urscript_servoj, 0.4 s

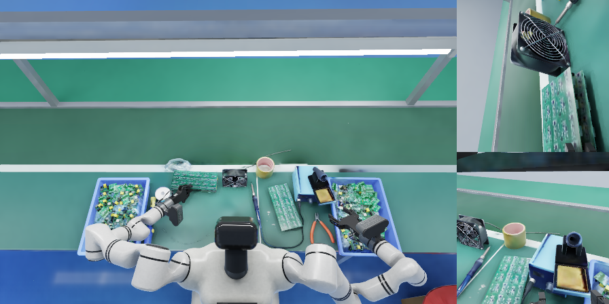R joints -18 103 -20 -100 -91 -110 118, 237 -409 199, 75 33 -57, 41 -91 1, 62. L joints -17 -73 157 75 127 -28 -114, 416 216 43, 72 -53 -45, -51 3 -86, 17. Camera -149 9 1279, 53 2 -85, 1 -100 -1
servoj([-0.3059, 1.7940, -0.3570, -1.7445, -1.5925, -1.9201, 2.0668]) # right
rq_move(0) # right
servoj([-0.3009, -1.2740, 2.7367, 1.3136, 2.2165, -0.4906, -1.9874]) # left
rq_move(186) # left

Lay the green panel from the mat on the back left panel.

servoj([-0.2180, -1.0762, 2.6680, 1.5601, 2.1813, -0.4278, -1.9569]) # left
rq_move(140) # left
